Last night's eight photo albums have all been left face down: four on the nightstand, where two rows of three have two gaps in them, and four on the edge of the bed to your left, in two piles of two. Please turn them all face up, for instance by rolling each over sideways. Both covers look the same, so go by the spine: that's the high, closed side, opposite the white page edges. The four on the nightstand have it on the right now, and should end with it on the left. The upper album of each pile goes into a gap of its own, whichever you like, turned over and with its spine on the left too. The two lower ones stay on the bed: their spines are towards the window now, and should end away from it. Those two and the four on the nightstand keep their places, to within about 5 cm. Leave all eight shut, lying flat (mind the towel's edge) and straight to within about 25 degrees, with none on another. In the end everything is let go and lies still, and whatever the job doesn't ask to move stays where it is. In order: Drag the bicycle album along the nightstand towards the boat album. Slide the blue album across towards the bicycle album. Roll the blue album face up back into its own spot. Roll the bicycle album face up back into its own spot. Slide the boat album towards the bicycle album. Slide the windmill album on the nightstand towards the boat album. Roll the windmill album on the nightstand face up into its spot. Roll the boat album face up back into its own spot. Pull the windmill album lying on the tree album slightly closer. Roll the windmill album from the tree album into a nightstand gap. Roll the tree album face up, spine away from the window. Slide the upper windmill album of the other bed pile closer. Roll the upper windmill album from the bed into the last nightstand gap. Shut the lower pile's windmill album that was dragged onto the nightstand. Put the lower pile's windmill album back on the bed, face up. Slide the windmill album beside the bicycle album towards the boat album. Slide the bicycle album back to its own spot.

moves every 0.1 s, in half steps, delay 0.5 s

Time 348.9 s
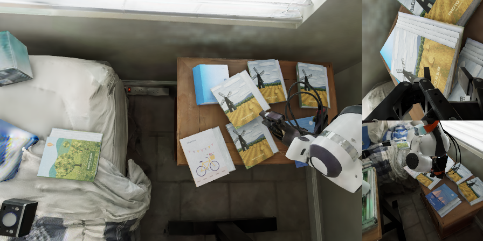C580 R590704285459565564543576451052e616557205

R477504556504502494500
R469506558502502495500
R474510538
R484512519498502494500
R494512507496502495500
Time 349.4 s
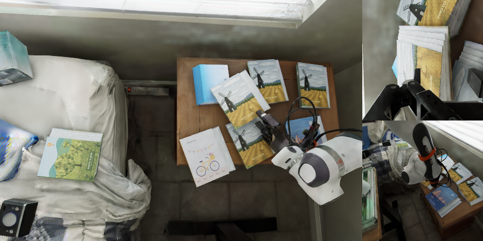C580 R589712288463552577529585456066e621567209

R501510502496502495500
R502508499498502494500
R502506499498502494500
R501504497498500494500
hold
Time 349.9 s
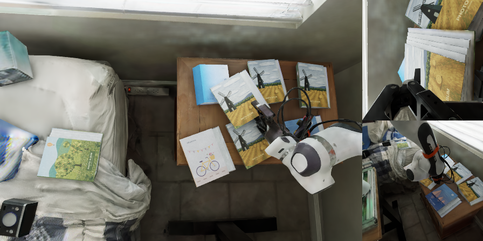C580 R585711295463550578529586459066e619569212

hold
hold
hold
hold
hold
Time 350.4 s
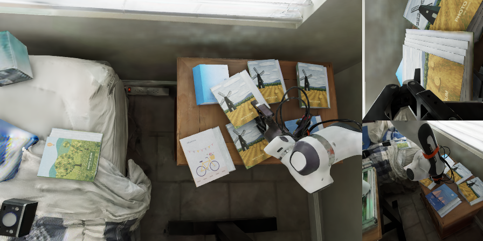C580 R585712295464551578531585458066e619570212

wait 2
R501504497500500500460
R500506496500500500460
R499492492500500500460
R496474491500500500460
R490440496500500500460
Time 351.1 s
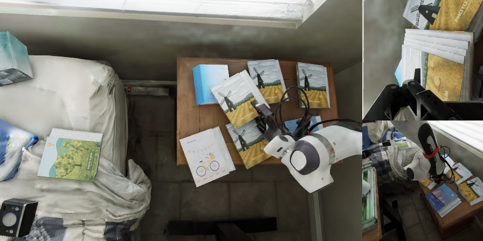C580 R585712295465552578531585458066e619570212

R480412497502500499463
R466376507500498500464
R453348512499498498467
R460350507499496498470
R469360497498498501474
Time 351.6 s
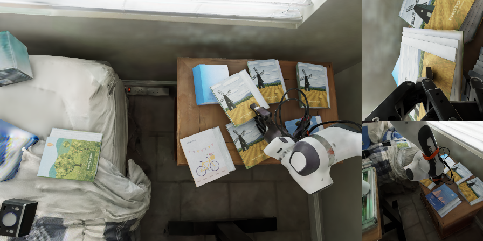C580 R586713294465552578530585457036e619568211

R483402485498498501478
R496436484499502503480
R499458487500502504480
R499470492500504506480
R499470498500504506490
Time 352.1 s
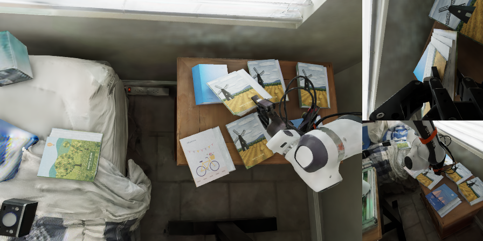C580 R580693299465552578532585458021e616558205

R501468502502504506490
R499468503
R499472503
R496480501
R494490500
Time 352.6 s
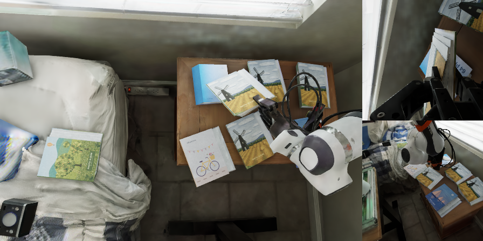C580 R580689296465554577533584456021e613551201

R494498500
R494504502
R499508503
R503508503
R504508505
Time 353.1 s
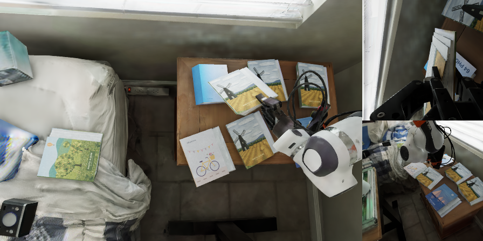C580 R580685296466553578531584456021e611549200

R503506503
R501506504
R499506503
R499506503
R499506503
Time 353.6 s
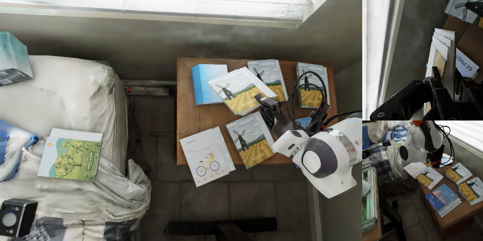C580 R580684296465552578531585457021e611548199

R500506504
R500504504
R500502506
R502500506
R501500504
hold
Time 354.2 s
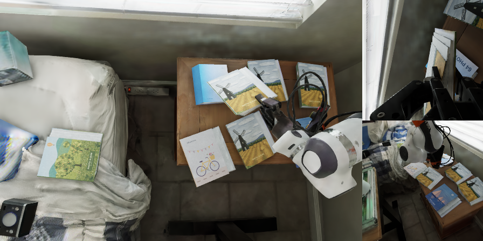C580 R580685296465552578531585457021e611549199

hold
hold
hold
R458500508503486501490
R417500518508474503490
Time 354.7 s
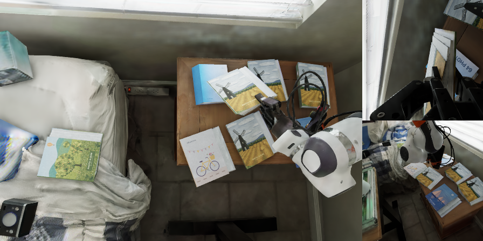C580 R580685297465552578530585457021e611549200

R367500529513456501490
R335502534519444499490
R320506535522438496490
R318510534525434492490
R321512531526436490490
R322512530529436491490
R325512527526440494490
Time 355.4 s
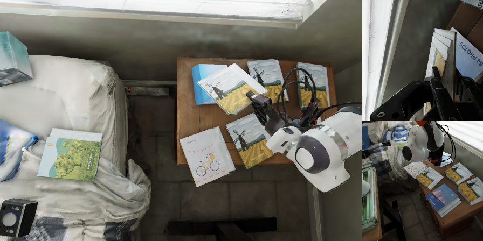C580 R566685300453548574537587467021e609553204

R325510527522444496490
R327510524515450500490
R326510522509454505490
R327510520497462508490
R327512520489468511490
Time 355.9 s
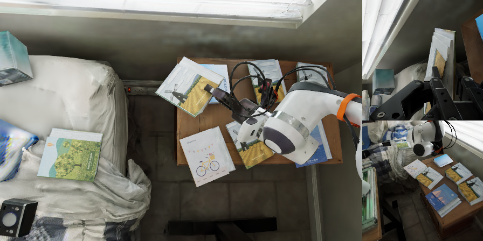C580 R532686304429541557549587499021e601562213

R328512517479476513490
R327514515471482514490
R328516512463488510490
R330518510459492510490
R331526509457498504490
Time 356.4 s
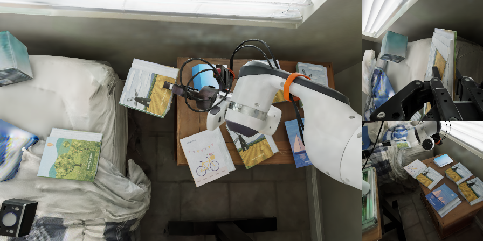C580 R499687305414536536545587520021e589574220

R334532506456502498490
R346544503463504489490
R356552499469506482490
R380552502480508478490
R403548504490510476490
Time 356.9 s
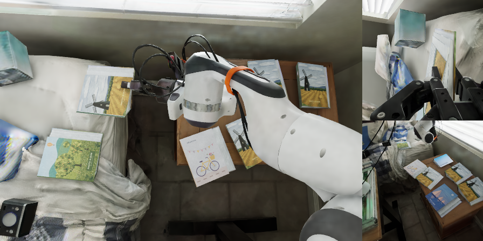C580 R466687304408534519535593507020e571586222

R441532515496510484490
R475518523498510490490
R499508530499508496490
R516504535499506498490
R516502530497506499490
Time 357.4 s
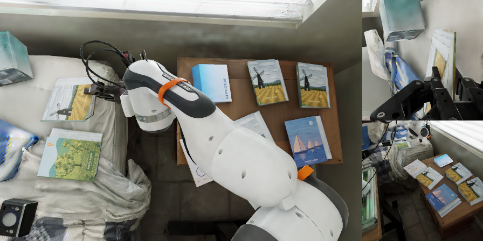C580 R439695298411545512544589491020e552598218

R511500523
R506500515
R500500506
hold
hold
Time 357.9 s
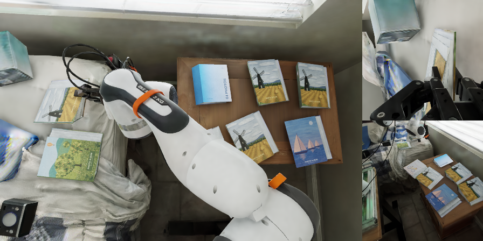C580 R435698299413548514547588490020e546603214

R499502496
R499502496
R499502496
R499502496
hold
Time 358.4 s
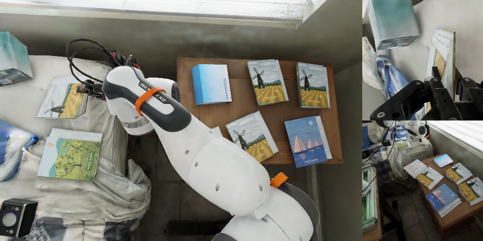C580 R436697302414548515547588488020e546604215

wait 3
R496496500502500499520
R490490502502500499520
R498500501502500499520
R507514501502500499513
R520532503
R529548503
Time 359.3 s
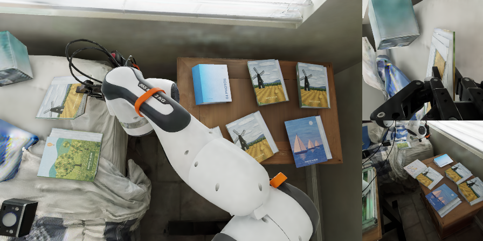C580 R435697301414548515547588488020e546604215

R534558504
R533562506
R527552509
R519542510
R520524507504496505500
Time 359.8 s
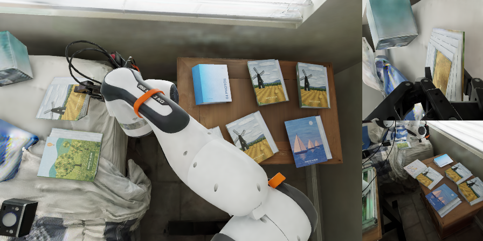C580 R436700301414549515548587487040e546606215

R526510505504496505500
R538496502505496507500
R547486499503496507500
R553462492503496507500
R554440485500494506500
